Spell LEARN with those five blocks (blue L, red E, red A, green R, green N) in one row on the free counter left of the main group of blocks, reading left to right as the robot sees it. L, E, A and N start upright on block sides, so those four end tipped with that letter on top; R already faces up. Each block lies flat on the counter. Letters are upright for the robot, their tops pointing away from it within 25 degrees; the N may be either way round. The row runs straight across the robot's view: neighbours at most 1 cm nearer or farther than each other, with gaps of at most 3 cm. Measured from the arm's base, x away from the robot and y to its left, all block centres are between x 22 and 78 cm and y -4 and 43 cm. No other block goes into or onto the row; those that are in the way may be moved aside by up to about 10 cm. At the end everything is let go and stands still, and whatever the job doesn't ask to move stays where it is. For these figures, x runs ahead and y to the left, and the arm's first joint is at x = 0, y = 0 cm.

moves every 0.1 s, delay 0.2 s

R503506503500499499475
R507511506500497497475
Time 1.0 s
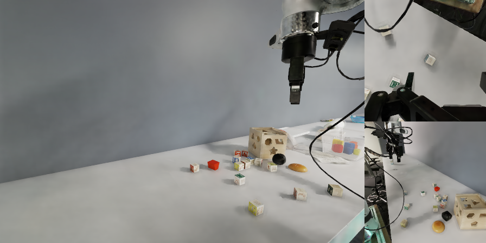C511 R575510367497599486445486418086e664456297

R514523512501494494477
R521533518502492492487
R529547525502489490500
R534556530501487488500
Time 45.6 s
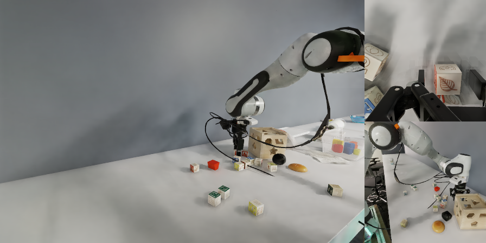C511 R579589482500600500508500600062e611473377

hold
hold
hold
hold
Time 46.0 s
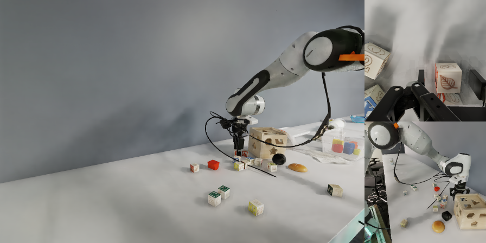C511 R579588481500600500508500600062e611472377

R500500500499500500460
R500500500499500500460
R500500500500500500460
R500500500500500500460
R500500500500500500461
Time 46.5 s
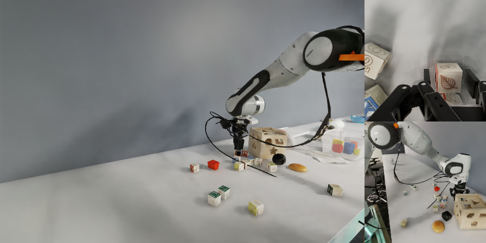C511 R579588481500600500508500600035e611472377

R500500500500500500470
R498494502500500500470
R496489505499500500470
R490486510
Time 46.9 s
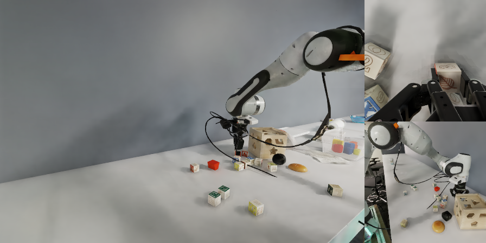C511 R579588481500600500508500600030e611472377

R485485515
R483490517
R483497518
R485504518
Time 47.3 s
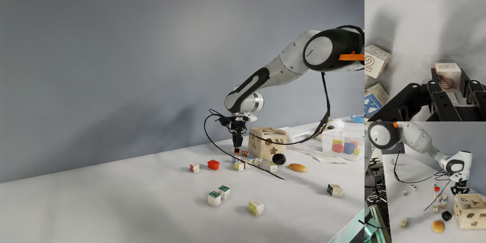C511 R575582484499600500508500600030e610473378

R487508518
R488510517
R489510517
R489510516
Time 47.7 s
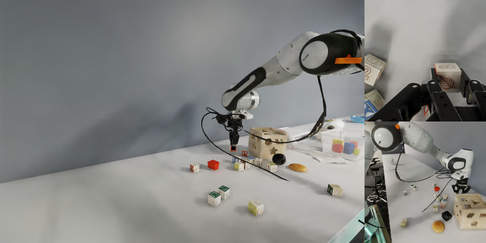C511 R572583487499600500508500600030e609476379

R489511515
R491513513
R492515512
R494513509
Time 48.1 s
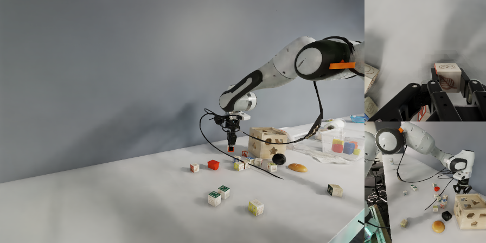C511 R570585489499600500508500600030e608479381

R496509508
R496506507
R497504506
R497503506
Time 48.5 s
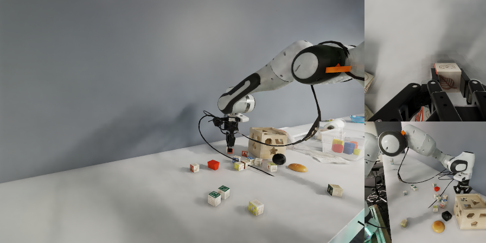C511 R570587490500600500508500600030e607481383

R497504505
R498504505
R498504504
R499502503
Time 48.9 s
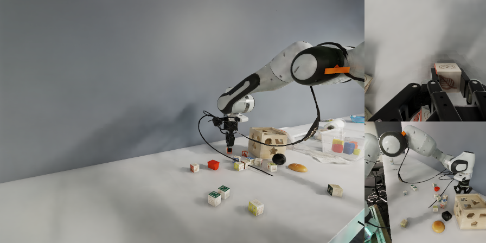C511 R569587491500600500508500600030e606482383

hold
hold
hold
R502499499
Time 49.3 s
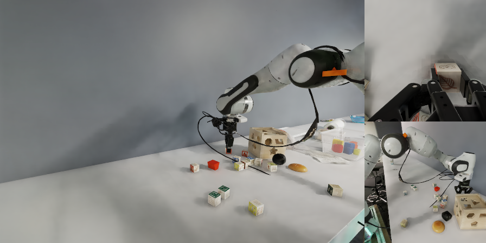C511 R569588491500600499508501600030e606483384

R502500499
R501500498
hold
R500500498
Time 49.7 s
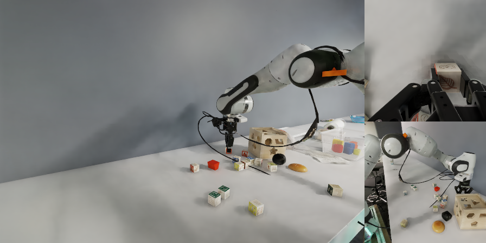C511 R569588492500600499509501600030e606483384

R500500498
R500500498
R500500498
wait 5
R501499499500499500524
R501499499500499500524
R501499499500499500524
R500498499501499500516
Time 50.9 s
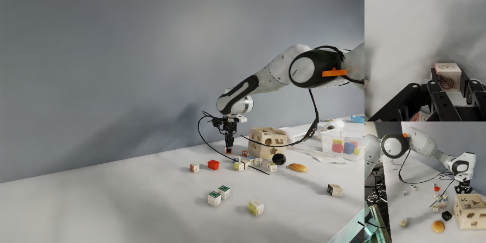C511 R569588491500600499509501600042e606483384

R500497500501499500507
R500497500
R500491501
R500486501
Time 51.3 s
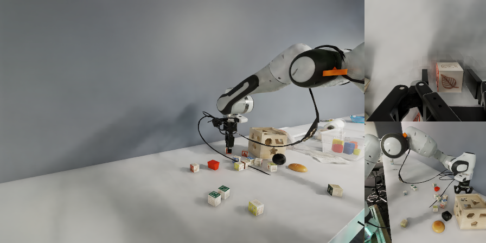C511 R569588491500600499508501600054e607482384

R500479501
R500474500
R501467498500499498500
R502462497500498498500
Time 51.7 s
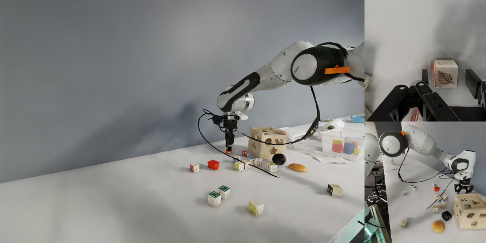C511 R569583492499600501508499600054e607480382

R508461493505488493500
R514462489510478489500
R522472481514468482500
R527481475517461478500
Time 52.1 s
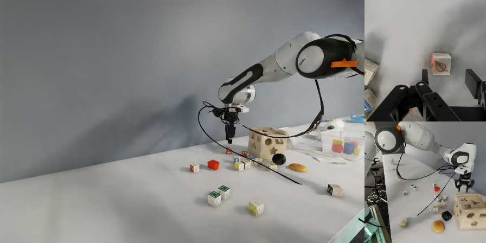C511 R570571491501600505498495600054e609474378

R530491471517457474500
R532497468517456472500
R531502469514457470500
R530505470512459470500
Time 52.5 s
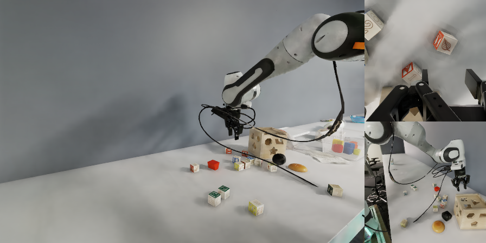C511 R576567486518595526456484588054e610464367

R525510475510466473500
R520514480508472476500
R513517489506482483500
R507517496505489490500
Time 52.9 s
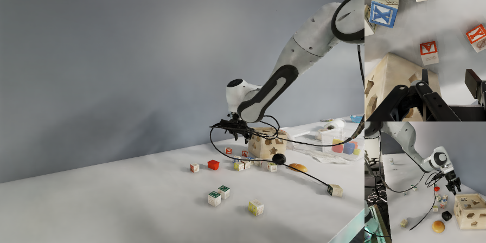C511 R584571477531584545422495563054e612458359

R503509504504494495500
R501502509504497497500
R500497512504499498500
R499496512504500498500
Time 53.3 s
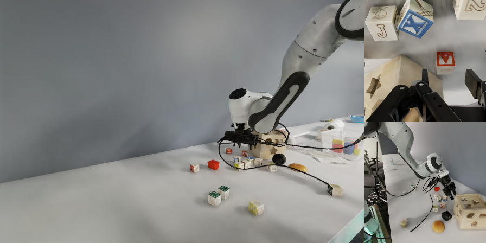C511 R587576473533581549416501555054e612458357

R498496512504500498500
R499496512504500498500
R498497512503500499500
R498498510
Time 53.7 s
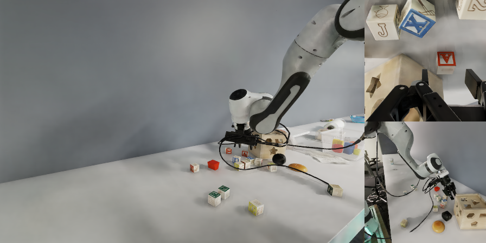C511 R587575474533580550416501555054e612458357

R498500508
R499501506
R499502503
R499502501
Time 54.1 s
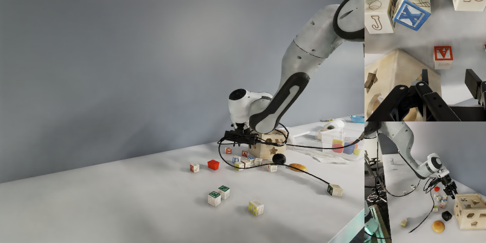C511 R586574476534579551416500555054e611458357

hold
hold
hold
hold
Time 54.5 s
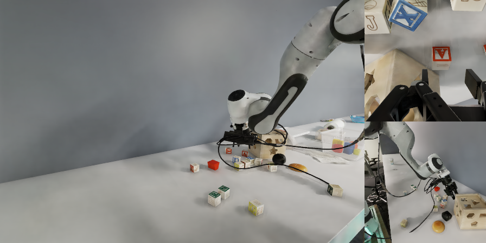C511 R586575476534579551416500555054e610459358

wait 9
R502506499
R502512500
R505520503
R507526506
R508528509
R508528511
R507524513
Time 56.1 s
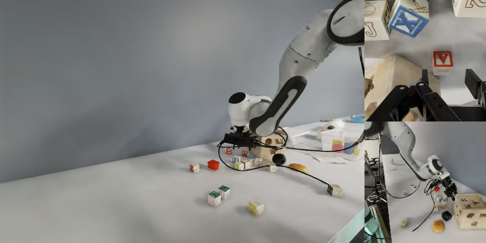C511 R587581476533579551416500555054e609460360

R506521514
R504514513
R502510510
R501506509
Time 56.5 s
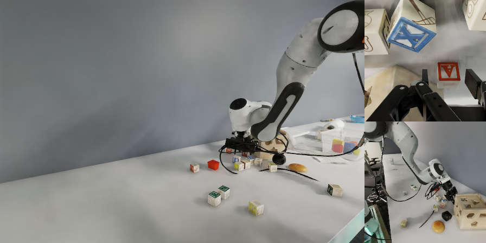C511 R589585478533579551416500555054e608462363

R501504507
R501504507
R501504506
R501504506
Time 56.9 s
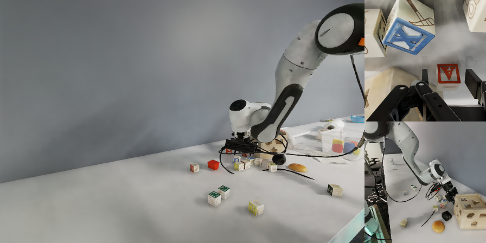C511 R589586479533579551416500555054e607463364

R501504504
R500502503
hold
hold
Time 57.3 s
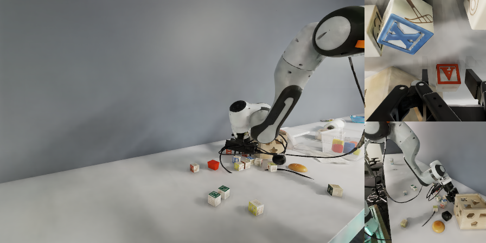C511 R589587480534579551416500555054e606464365

hold
R500499498
R500500498
R500500498
R500500498
R500500498
R500500498
R500500498
R501500498
R501499498
R501499498
R501499498
R501499498
hold
R500499498500500500460
R500499499500500500460
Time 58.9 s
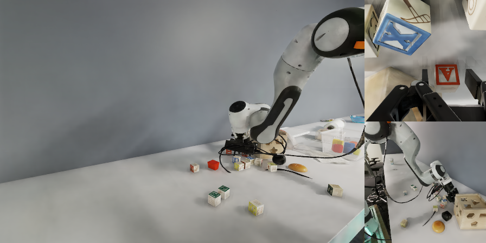C511 R589587480534579551416500555054e606464365

R500498499500500500460
R500498499500500500460
R500498499500500500469
R501499499500500500470
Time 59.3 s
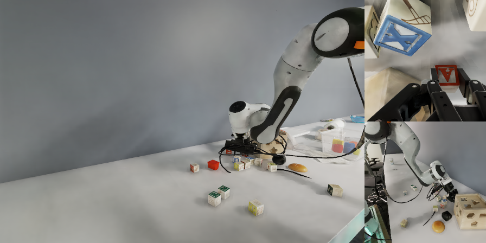C511 R589587480534579551416500555030e606464365

R497494500500500500470
R493489500
R490484500
R489480500
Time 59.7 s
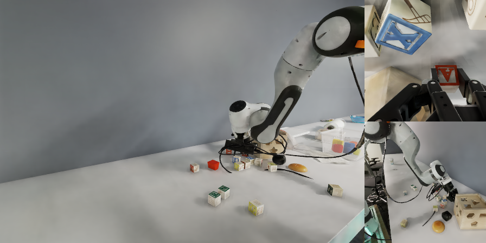C511 R588585480533579552416499554030e607463364

R489475501
R488472501
R483466495495500497490
R479461488493498495490
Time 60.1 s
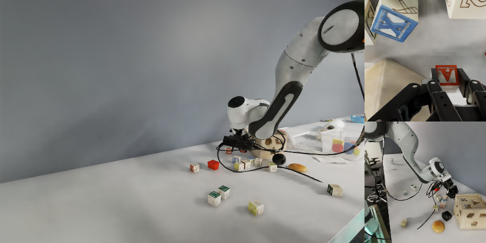C511 R585579480532578553416498554030e608461361

R470465469485494492490
R464470452478491490490
R459481438472488488490
R456489431469485488490
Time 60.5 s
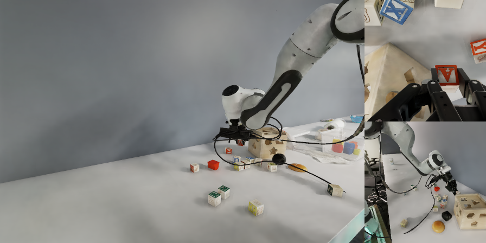C511 R577568471537582544414512549030e610458356

R455497429467484489490
R455502430466483490490
R455503431466483491490
R454504432466483492490
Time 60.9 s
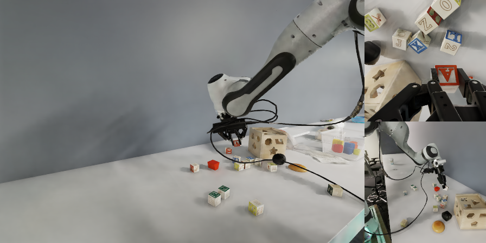C511 R565565448542588523411535528030e608456351

R452506433465483494490
R450508434464484495490
R448509435463484497490
R447509435463484498490
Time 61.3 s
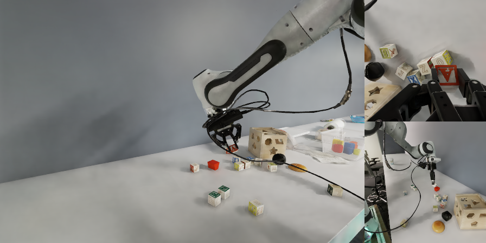C511 R554564426547588502412547499030e604458351

R446509435463484499490
R445508434463485500490
R445508433462485502490
R444508433462486503490
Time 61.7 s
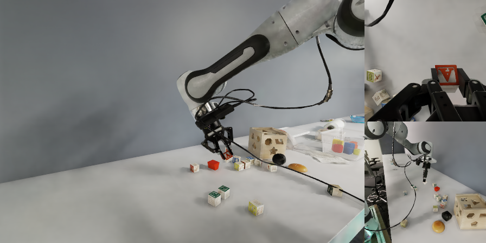C511 R541564404551584480416543469030e596463353

R444510433462486504490
R444511433462487505490
R446516435463488506490
R447520437464489507490
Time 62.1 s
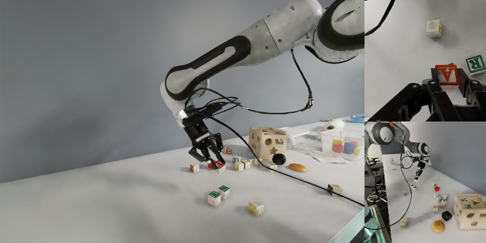C511 R529564383553574459421526444030e588471357

R456530451470492506490
R464538464476495505490
R475540480484498503490
R482537490489500502490
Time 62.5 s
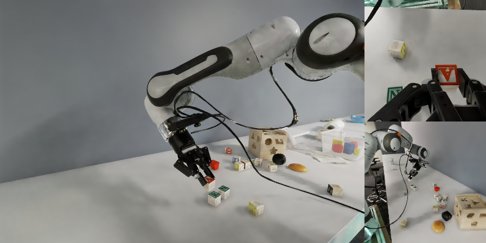C511 R519571368555565447426507433030e580480361

R487530496493501502490
R489525499495501503490
R492522502496501503490
R495521505497501503490
